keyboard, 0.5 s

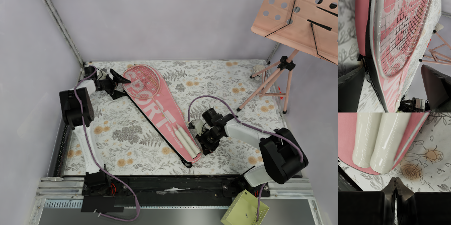R 143 932 330, -41 91 -7, 58 32 75, 0. L -264 909 700, 68 53 50, 42 -85 33, 86. Camera 955, -2 86 51, 100 3 0

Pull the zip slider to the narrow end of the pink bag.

-
